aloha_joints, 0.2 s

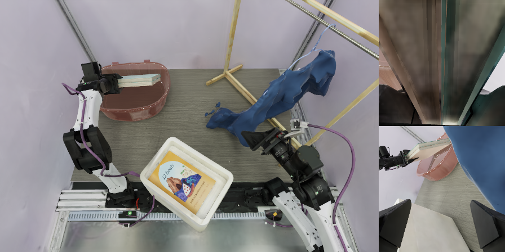R joints 23 14 40 -29 -6 46, 163 -187 303, 87 49 -5, 30 -62 -72, 89. L joints 13 98 88 -33 9 -84, 484 354 225, 74 1 -68, 68 5 73, 36. Camera -171 22 956, 49 1 -87, -1 -100 -2
[0.231, 1.716, 1.535, -0.568, 0.155, -1.462, 0.40, 0.403, 0.245, 0.700, -0.510, -0.108, 0.811, 1.00]

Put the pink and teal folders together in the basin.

[0.213, 1.750, 1.409, -0.365, 0.097, -1.490, 0.28, 0.403, 0.245, 0.700, -0.510, -0.108, 0.811, 1.00]
